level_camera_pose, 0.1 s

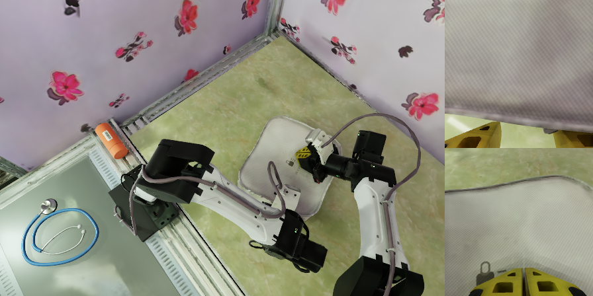R 214 737 310, -67 55 50, 61 2 79, 0. L 141 769 158, 19 84 51, 93 1 -36, 36. Camera 837, 0 91 41, 100 0 0
R553684328433555550561502579000 L535692290519584551593501464036

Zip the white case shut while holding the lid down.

R554691324434557548561505579000 L530692296516581556596502470036
